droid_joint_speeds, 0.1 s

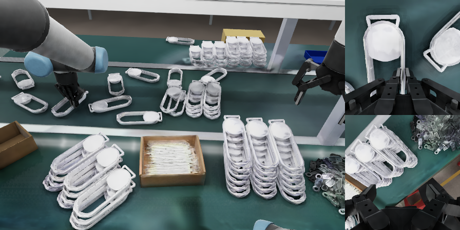R joints -204 -116 117 -90 -89 18, 330 -284 302, -2 2 -100, -67 -75 0, 85. L joints -179 -55 93 -129 -90 20, 653 431 35, 1 1 -100, -34 -94 -1, 6. Camera -92 39 632, 76 0 -65, 3 -100 3

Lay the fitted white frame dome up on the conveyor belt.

[0.00, 0.00, 0.00, 0.00, 0.00, 0.00, 0.00, 0.00, 0.01, 0.00, -0.01, 0.00, 0.00, 1.00]
